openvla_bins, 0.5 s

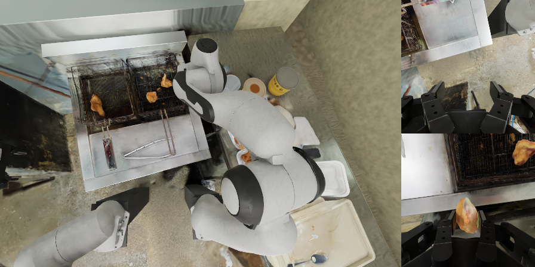R -33 -207 853, -16 22 96, -11 -97 21, 33. L -587 102 546, -15 23 96, 1 97 -23, 66. Camera 965, 15 -23 -96

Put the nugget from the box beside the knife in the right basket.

55 120 172 127 129 129 99 128 128 128 128 128 128 199
